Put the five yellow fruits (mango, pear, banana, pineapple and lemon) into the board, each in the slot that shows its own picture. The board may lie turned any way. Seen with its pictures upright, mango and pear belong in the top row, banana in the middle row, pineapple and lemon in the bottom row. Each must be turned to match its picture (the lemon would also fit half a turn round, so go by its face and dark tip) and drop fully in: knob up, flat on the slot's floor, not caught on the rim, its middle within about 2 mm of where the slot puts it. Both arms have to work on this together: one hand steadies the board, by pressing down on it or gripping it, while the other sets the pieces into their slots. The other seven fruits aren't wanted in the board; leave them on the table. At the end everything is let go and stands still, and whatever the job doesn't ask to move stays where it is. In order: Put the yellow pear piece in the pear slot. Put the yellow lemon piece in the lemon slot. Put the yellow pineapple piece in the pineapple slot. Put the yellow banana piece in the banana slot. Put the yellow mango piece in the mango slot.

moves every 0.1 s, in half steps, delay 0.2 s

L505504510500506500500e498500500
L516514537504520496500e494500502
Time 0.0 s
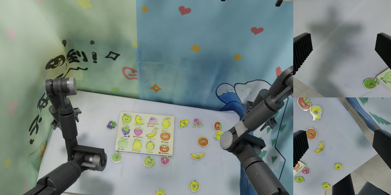C561 R615756359500600494567495426075e584737333 L412793371498600496578504563074e432770327

L536526568507538492500e490498505
L559538589509552489500e486496507
L584550597509562483500e485496509
L608560594509566475500e481494511
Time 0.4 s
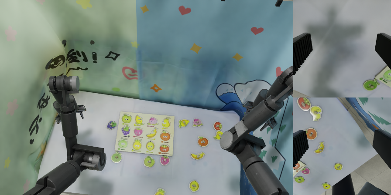C561 R615756359500600494567495426075e584737333 L420798384503600501592497540074e430769328

L627562580508562469500e481494511
L636562560508556467500e481494509
L637556542508548463500e481494509
L624546527506538464500e481494509
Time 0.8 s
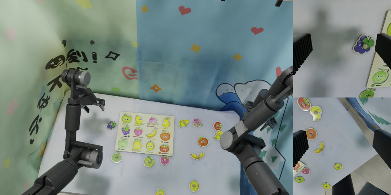C561 R615756359500600494567495426075e584737333 L447811402526597501596475492074e427767330

L603536514502528468500e483494509
L575524507501518476500e488494507
L542514503501508486500e492498502
L516506503502502494500e496502498
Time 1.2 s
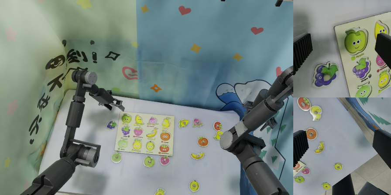C561 R615756359500600494567495426075e584737333 L469819406547588496584454470074e424766332

L504502500
hold
hold
hold
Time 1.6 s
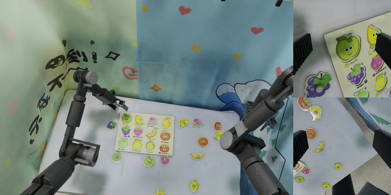C561 R615756359500600494567495426075e584737333 L471819407549587496582452469074e423766332

hold
R500500500500500500460 L500500500500500500460
R500500500500500500460 L500500500500500500460
R500500500500500500460 L500500500500500500460
R500500500500500500478 L500500500500500500460e488500503
L500500500500500500473e488500503
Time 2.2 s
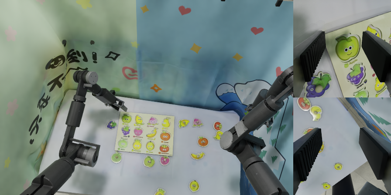C561 R615756359500600494567495426027e584737333 L471819406549587496582452469027e423766332

L496502500500500500488
hold
hold
hold
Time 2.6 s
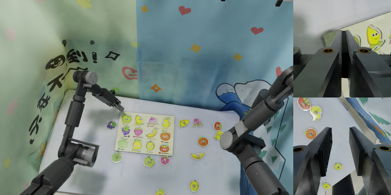C561 R615756359500600494567495426022e584737333 L471819407549587496582452469000e422766332

L504512500e496502500
L508534498e490508495
L508540496e488510495
L502524496e494504496
L498508498
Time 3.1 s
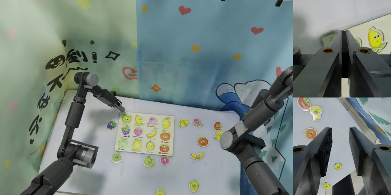C561 R615756359500600494567495426022e584737333 L473823407550587497582452469000e421767331

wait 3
L500504500e500498502
L500512500e496500500
L500514500e494502500
L500508500e496500500
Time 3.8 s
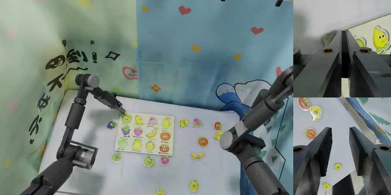C561 R615756359500600494567495426022e584737333 L472825406550587497582452469000e420768331

hold
hold
hold
hold
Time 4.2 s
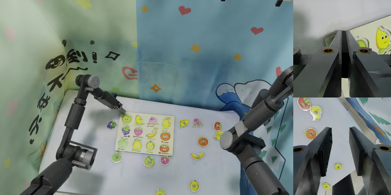C561 R615756359500600494567495426022e583738333 L473826407550587497582452469000e419768331

R502514506498490498500e498508496
R507554520494466496500e489532487
R506606536488436495500e480558473
R493658547484414497500e473582458
R469692548484404505500e469592446
R442708540485406513500e466590440
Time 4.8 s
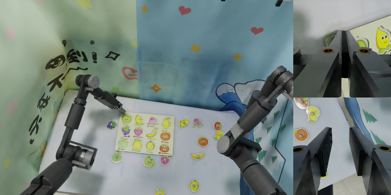C561 R617774368508599490592489462022e580747328 L473826407550587497582452469000e419768331

R425702523487416517500e468580440
R424666507491436517500e475562445
R446604495495462512500e484538465
R476544493498486506500e493516484
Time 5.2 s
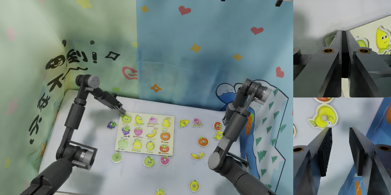C561 R604814375506599488597497523022e575761319 L473826407550587497582452469000e419768331

R496510498
hold
hold
hold
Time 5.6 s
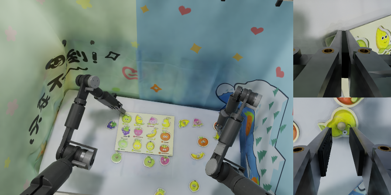C561 R601820374504599487596500529022e573765315 L473826407550587497582452469000e419768331

R500516502e496500498
R500546504e488502495
R496554502e486502493
R494530496e494500496
R498508496
R500500500
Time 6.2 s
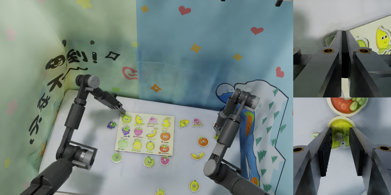C561 R601827376504599488596500529022e572766314 L473826407550587497582452469000e419768331

hold
hold
R500500500498500500486
R500500500498500500486
R500500500500500500490
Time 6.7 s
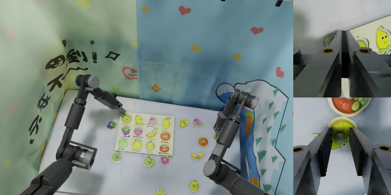C561 R601827375504599487596500530019e571766314 L473826407550587497582452469000e419768331

hold
hold
hold
R500470500
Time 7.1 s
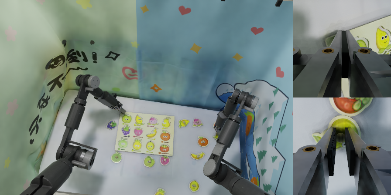C561 R601827376504599487596500530011e572765314 L473826407550587497582452469000e419768331

R500440500
R500456504e519498511
R500486504e520508503
R508500502
hold
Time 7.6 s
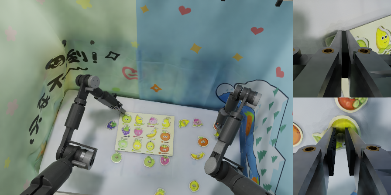C561 R601819376503599487596500530011e573764316 L473826407550587497582452469000e419768331

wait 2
Re500500500
R498500502500502500500e500500500
R496498504502506500500e500500500
R492498506502508498500e500500500
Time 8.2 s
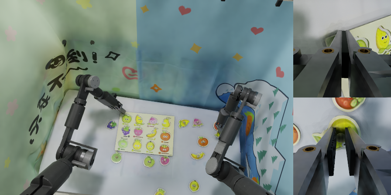C561 R601819376504599487596500529011e574764316 L473826407550587497582452469000e419768331

R491498509502510498500e500500500
R489498513504512498500e500498500
R487498515504514498500e500500500
R485498513504516500500e500500500
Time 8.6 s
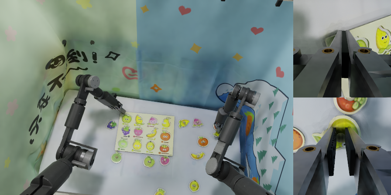C561 R599819377504599489598499521011e574765316 L473826407550587497582452469000e419768331

R483496515506518500500e500500500
R479498517506520498500e500500500
R477498517504522498500e500498500
R477496519506524498500e500498502
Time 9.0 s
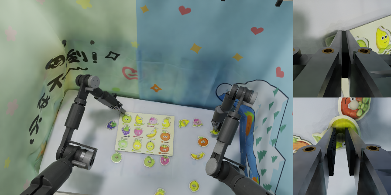C561 R595819380503600491600497507011e574765315 L473826407550587497582452469000e419768331

R475496520506526498500e500498500
R471498518506526500500e500498500
R469496520506528500500e500498500
R469496520506530500500e500498500
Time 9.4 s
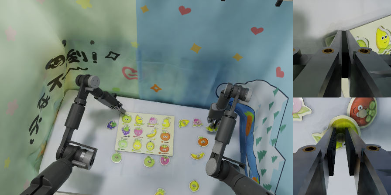C561 R590818384503600495599496487011e574765315 L473826407550587497582452469000e419768331

R467496520506530500500e500498500
R465496518506530502500e500500500
R465496518506532502500e500500498
R465498518506534502500e500500498
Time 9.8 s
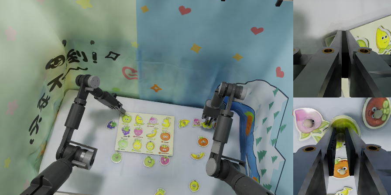C561 R582818388502600499593498464011e574764316 L473826407550587497582452469000e419768331

R463498516506534502500e500500498
R461498514506534502500e500500498
R459498513504534504500e500500500
R459498513504536504500e500498500
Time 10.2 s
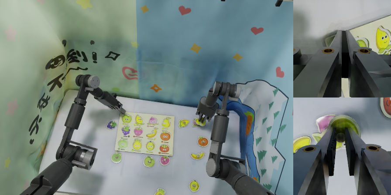C561 R574817392500600503580502440011e574764315 L473826407550587497582452469000e419768331

R461498512504538504500e500498500
R458498509504536504500e500500500
R458500507502536506500e500500500
R460500506502536506500e500498500
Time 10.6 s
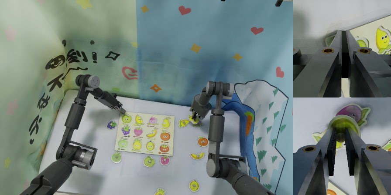C561 R565817394498600506559506420011e574764315 L473826407550587497582452469000e419768331

R460502504502536506500e500500500
R460502502500536506500e502500500
R460502502500536506500e502498502
R462502502500534504500e502498502
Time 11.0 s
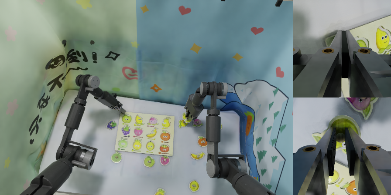C561 R557817395495600508533509406011e574764315 L473826407550587497582452469000e419768331

R464504498500534504500e500498500
R464502498500534506500e500500500
R464504498498534506500e500498500
R468504496498532506500e500498502
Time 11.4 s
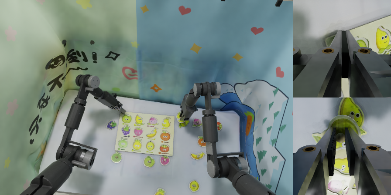C561 R548817395493599510506510401011e574764315 L473826407550587497582452469000e419768331

R470504496498530506500e502498502
R470506496496530504500e502498502
R472504494496530504500e500498502
R474504494498528504500e502500500
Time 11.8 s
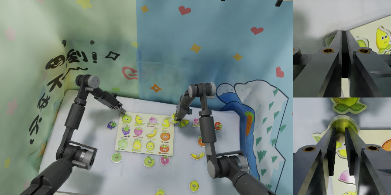C561 R542819394491599510481508402011e574764315 L473826407550587497582452469000e419768331

R476506493498526504500e502502500
R478506493496524504500e500500500
R480504493496522504500e500498500
R482502495498520504500e502500500
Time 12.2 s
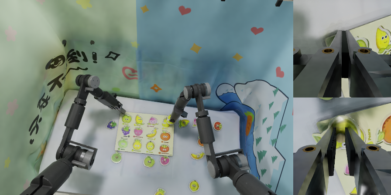C561 R536820393490599509462505408011e574764315 L473826407550587497582452469000e419768331

R482504495498520502500e502500500
R486504495498518502500e500500500
R488504497498514502500e500500500
R490502497498512502500e500500500
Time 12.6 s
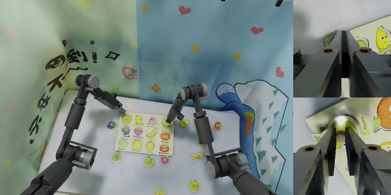C561 R533820392489599509448502414011e574763315 L473826407550587497582452469000e419768331

R492502496498508502500e500500500
R494502498498506502500e500500500
R496502498e502500500
Re502500500
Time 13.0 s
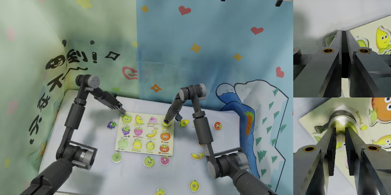C561 R531821391488599509443500418011e575763315 L473826407550587497582452469000e419768331

hold
hold
hold
hold
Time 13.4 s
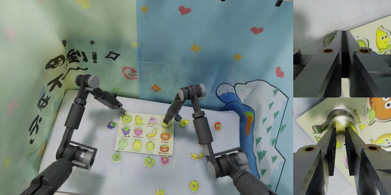C561 R530821391488599509442500418011e575764315 L473826407550587497582452469000e419768331

R502508500e504504498
R506524500500502500500e508510496
R508528498e510512495
R506516498e506506498
R502504498
hold
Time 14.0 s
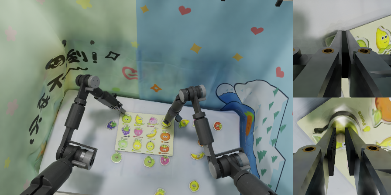C561 R531824392488599510441501419011e576765315 L473826407550587497582452469000e419768331

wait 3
R500504500e500500500
R500514498e504506498
R500516496e506508496
R502508496e504504498
hold
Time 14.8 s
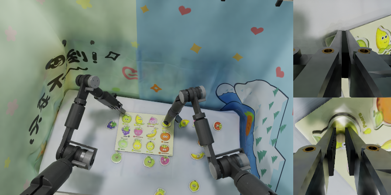C561 R531826391488599510441501419011e576765315 L473826407550587497582452469000e419768331

hold
hold
hold
R500500500500502500513
R500500500500502500513
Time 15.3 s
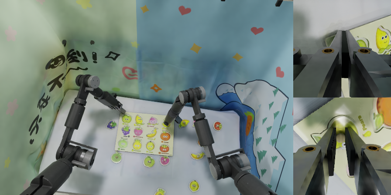C561 R531826391488599509441501419011e577766315 L473826407550587497582452469000e419768331

R500500500500500500511
hold
hold
hold
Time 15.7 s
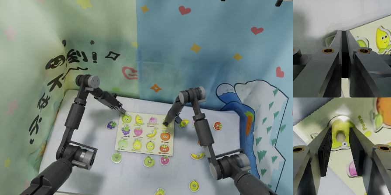C561 R531826391488599509441500419022e577765315 L473826407550587497582452469000e419768331

hold
R498470500
R500440500
R498458504
R498486504e511494509
Re512500505
